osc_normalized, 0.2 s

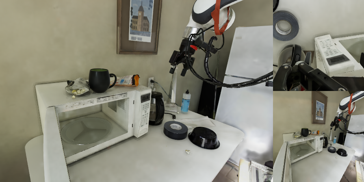R 464 -130 414, 21 14 -97, 29 94 20, 88. Camera 197 552 534, 57 -76 -29, -79 -61 5

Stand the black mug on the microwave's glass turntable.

[0.072, 0.042, 0.015, -0.004, -0.051, 0.088, -0.14]
